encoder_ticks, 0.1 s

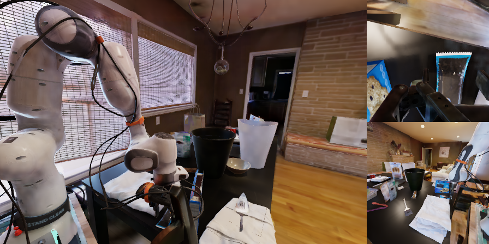R joints -24 10 -6 -159 7 169 -60, 325 -193 33, 0 0 -100, -41 91 0, 66. Camera 1 -601 537, 70 68 -21, 70 -71 2
1779,2163,1984,242,2125,3969,1369,66

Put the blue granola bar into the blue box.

1773,2185,1993,241,2135,3997,1365,66
